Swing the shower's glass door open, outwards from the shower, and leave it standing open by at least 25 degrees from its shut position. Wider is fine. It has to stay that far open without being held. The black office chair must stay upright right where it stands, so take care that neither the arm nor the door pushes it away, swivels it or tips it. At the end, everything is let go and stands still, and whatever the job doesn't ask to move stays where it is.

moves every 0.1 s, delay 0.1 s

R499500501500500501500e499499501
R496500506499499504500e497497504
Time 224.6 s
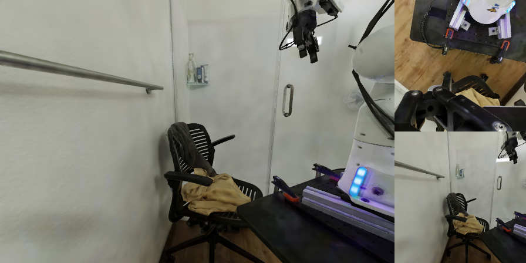C512 R603472404506596472417489445088e631409310

R493500513499498508500e493494510
R491499521499498511500e489491516
R489499528500497515500e487490520
R488498534501497518500e486489524
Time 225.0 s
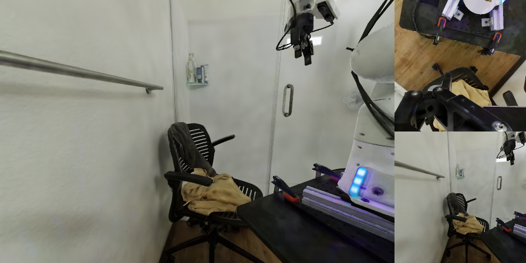C512 R600472410495596471421478443088e629407314

R491498542502498519500e485488529
R495497550504498520500e485489534
R501497558508499521500e487490538
R509497563511500521500e489492539
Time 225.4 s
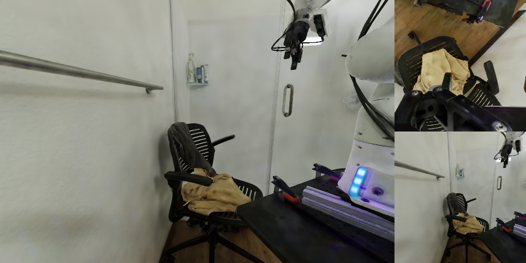C512 R597472429468592476432460439088e624403327

R518498567513502519500e492495540
R528499571515503517500e494497544
R539502573518504514500e497499545
R549503569520506511500e500502543
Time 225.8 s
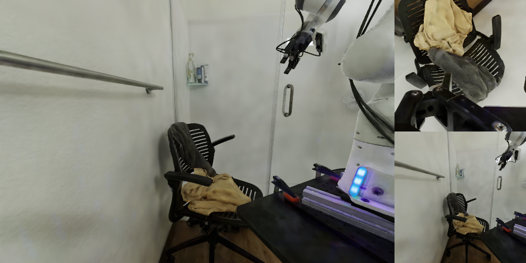C512 R608472458444583497440457432088e621401343

R557504565520507508500e504505540
R564507560520507505500e507507540
R569510554519507502500e510509540
R570510546518508500500e511510534
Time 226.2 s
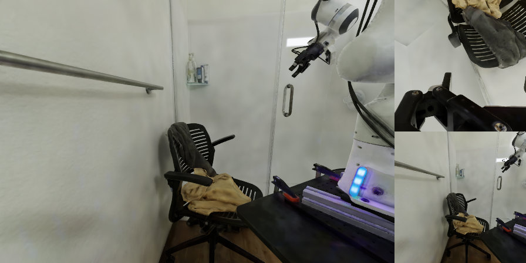C512 R634475484438574527436473428088e623403360

R568509537516508498500e511510529
R564509529514507496500e511510525
R556509522512506496500e510510521
R547507516509505496500e509508516
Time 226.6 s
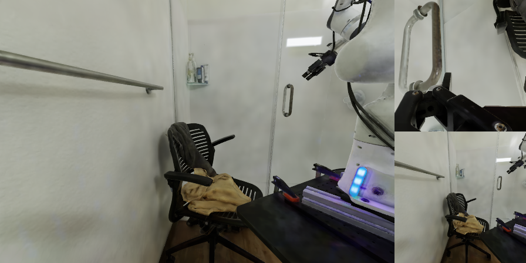C512 R663479498446568549427491432088e628407372

R534505510507504497500e507506511
R518502506504502498500e503504506
R505500503e500501502
R500499502
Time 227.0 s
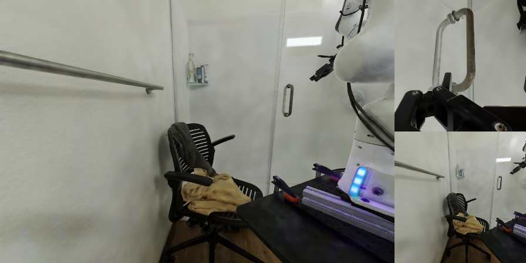C512 R675481501451566557424500435088e630410376

hold
hold
hold
R494509511500500500482
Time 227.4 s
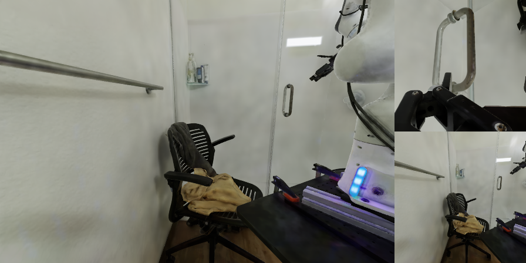C512 R675481501451566557424500435088e630410377

R487518520500500500482
R489516518500500500484
R490514516500500500476
R489513516501500500482
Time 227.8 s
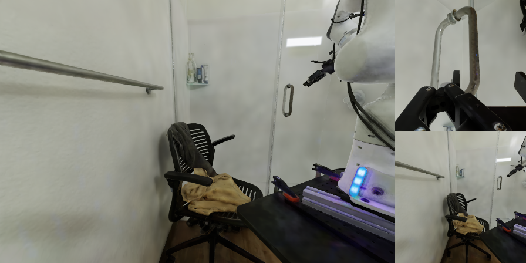C512 R671487508451566557424499435069e629412382

R482522522500500500484
R482526525500500499489
R485519521
R489515517
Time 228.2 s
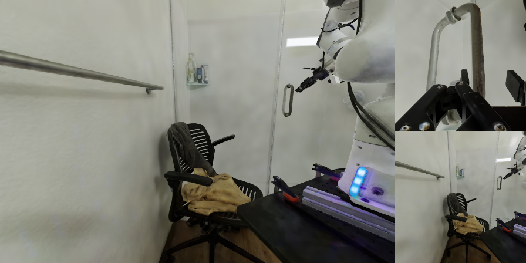C512 R664496516451566557424500435049e628416387

R490513513
R492511511500500500495
R493507509500500500494
R495506507501500500495
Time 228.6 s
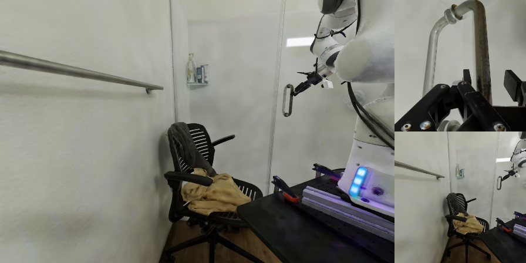C512 R660501521451566557424500435044e628418391

R495506506
R496505505
R497504505
R497504505
